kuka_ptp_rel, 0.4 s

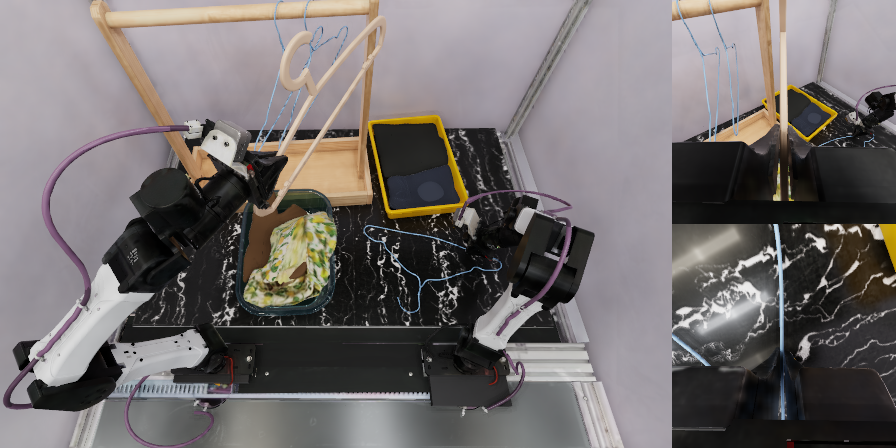R joints -25 103 54 -39 -36 -91, 300 -369 18, 29 51 -81, 91 -41 6, 4. L joints -50 58 84 -23 -14 1, 231 96 501, 81 -58 6, -58 -81 -1, 7. Camera -167 -8 966, 50 2 -86, 1 -100 -2

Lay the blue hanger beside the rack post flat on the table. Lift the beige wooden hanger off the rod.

R: PTP_REL {A1 -0.06, A2 -0.51, A3 -0.75, A4 0.93, A5 -0.22, A6 -0.11}
R: GRIP(32.5)
L: PTP_REL {A1 0.03, A2 0.18, A3 0.22, A4 -0.51, A5 -0.14, A6 -0.24}
L: GRIP(0.0)
